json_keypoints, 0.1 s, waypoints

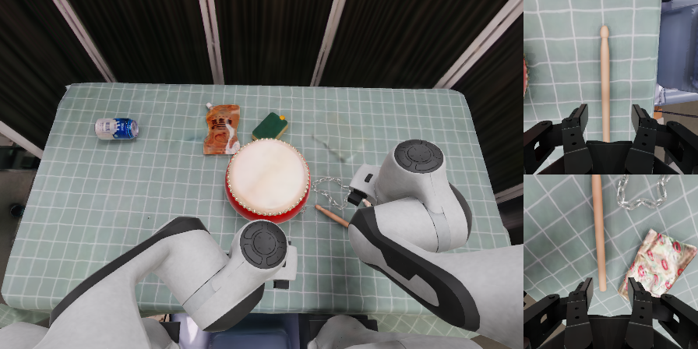R 291 -341 120, -8 -17 -98, 82 -57 3, 40. L 181 -1 107, -2 13 -99, -99 10 3, 51. Camera 120 -35 856, 37 -2 -93, -1 -100 1
{"right": {"points": [301.3, -320.0, 237.5, 266.4, -323.8, 118.9, 316.1, -358.0, 120.7]}, "left": {"points": [183.2, -16.8, 225.7, 145.7, 2.6, 107.9, 215.9, -4.4, 105.6]}}

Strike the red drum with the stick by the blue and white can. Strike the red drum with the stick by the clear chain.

{"right": {"points": [294.7, -311.5, 239.4, 257.3, -311.5, 121.3, 308.2, -345.7, 121.1]}, "left": {"points": [184.2, -9.7, 230.8, 150.0, 9.6, 112.0, 220.9, 2.6, 111.8]}}
